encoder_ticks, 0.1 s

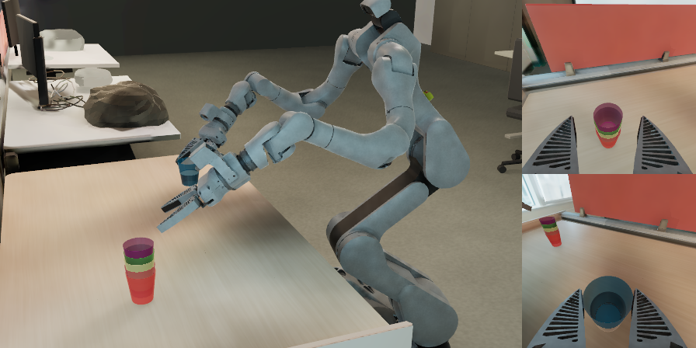R joints -35 -29 -17 -120 27 -65 18, 621 -38 178, 61 54 -57, 66 -75 0, 86. L joints 38 53 -13 -92 -40 57 -17, 686 522 232, 82 -4 -57, -5 -100 -1, 108. Base. Camera 621 1959 865, -11 -93 -34, -99 12 0
1654,1713,1857,687,2354,1305,2248,86,2483,2648,1900,998,1590,2702,1858,108,0,0,2048

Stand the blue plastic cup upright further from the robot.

1705,1762,1809,763,2380,1316,2176,75,2483,2648,1900,998,1590,2702,1858,110,0,0,2048
